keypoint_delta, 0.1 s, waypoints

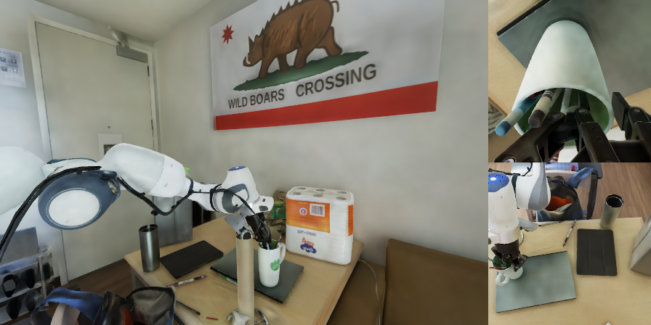R 78 420 749, 30 94 13, -40 0 92, 30. Camera 568, 0 11 99, 100 2 0

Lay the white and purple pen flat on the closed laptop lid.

R499494501502500497498500505
